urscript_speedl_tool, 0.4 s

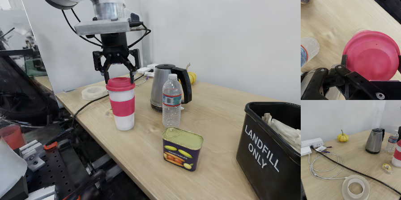R -105 163 461, 2 100 -9, -99 3 15, 82. Camera 336, -2 45 89, 100 3 0

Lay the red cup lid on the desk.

speedl(in_tool([-0.012, -0.050, -0.113, -0.02, -0.04, 0.15]), a=5)
rq_move(134)
